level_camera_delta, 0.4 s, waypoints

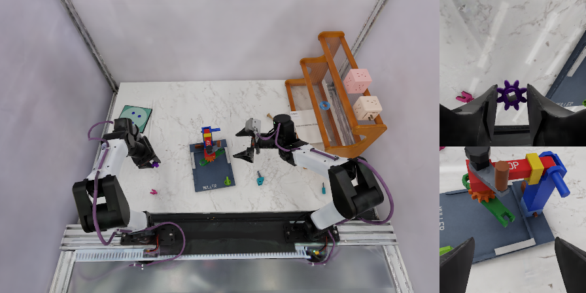R 59 804 471, -96 23 15, 13 -13 98, 85. L -274 867 429, 20 93 30, 83 -32 45, 30. Camera 953, -1 87 50, 100 1 0

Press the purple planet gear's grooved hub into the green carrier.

R500500500500500500501 L558475505535556508470
